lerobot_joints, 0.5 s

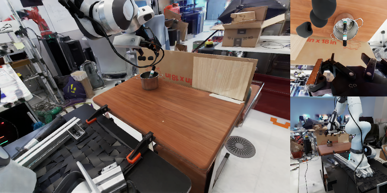R joints 7 20 2 -129 -18 180 15, 646 140 159, 49 10 -86, -20 98 0, 87. Camera 168 -363 355, 53 66 -53, 72 -68 -13
{"j1.pos": 7.5, "j2.pos": 20.0, "j3.pos": 2.3, "j4.pos": -129.5, "j5.pos": -17.5, "j6.pos": 180.0, "j7.pos": 15.3, "grip.pos": 100}

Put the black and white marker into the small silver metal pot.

{"j1.pos": 4.1, "j2.pos": 15.6, "j3.pos": 5.9, "j4.pos": -131.9, "j5.pos": -16.8, "j6.pos": 177.5, "j7.pos": 13.8, "grip.pos": 100}
